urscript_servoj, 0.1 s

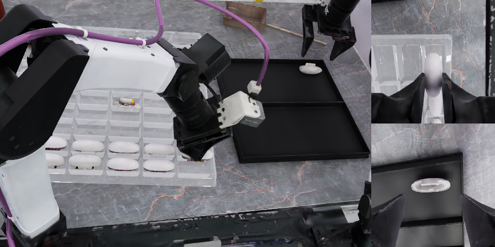R joints -6 141 133 -71 1 3, 488 -355 67, 19 -2 -98, -15 -99 -1, 76. L joints -52 90 58 -33 21 37, 172 11 80, -5 -54 -84, -100 7 2, 22. Camera -266 190 713, 61 -20 -77, -12 -98 16
servoj([-0.1051, 2.4661, 2.3251, -1.2360, 0.0117, 0.0440]) # right
rq_move(33) # right
servoj([-0.9155, 1.5735, 1.0155, -0.5725, 0.3712, 0.6376]) # left
rq_move(190) # left

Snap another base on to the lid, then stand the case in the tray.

servoj([-0.0937, 2.4417, 2.2798, -1.2112, 0.0082, -0.0198]) # right
servoj([-0.9190, 1.5902, 0.9670, -0.5029, 0.3706, 0.6331]) # left
rq_move(255) # left
